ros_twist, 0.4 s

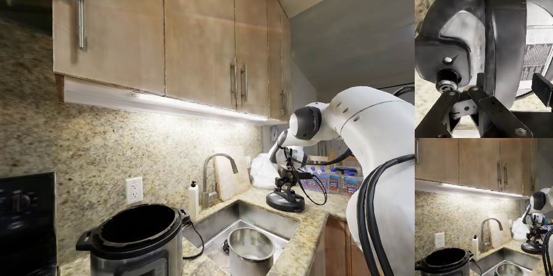R 430 -686 246, 27 -19 -94, 60 80 1, 57. Camera 110 327 588, 71 -71 1, -71 -71 -2

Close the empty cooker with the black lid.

twist: {linear: {x: 0.000, y: 0.000, z: 0.002}, angular: {x: 0.00, y: -0.01, z: 0.00}}
gripper: {position: 0.017}
